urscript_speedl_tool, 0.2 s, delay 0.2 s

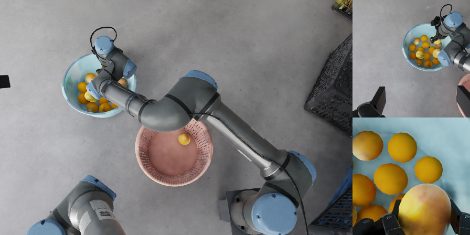R -283 1184 640, -10 99 11, 84 3 54, 58. L -416 545 263, -5 88 48, 100 1 10, 88. Camera 1323, 5 95 32, 100 -5 0

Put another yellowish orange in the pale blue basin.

speedl(in_tool([0.000, 0.000, -0.003, 0.00, 0.00, 0.00]), a=5) # right
rq_move(202) # right
speedl(in_tool([0.000, 0.000, 0.000, 0.00, 0.00, 0.00]), a=5) # left
rq_move(0) # left
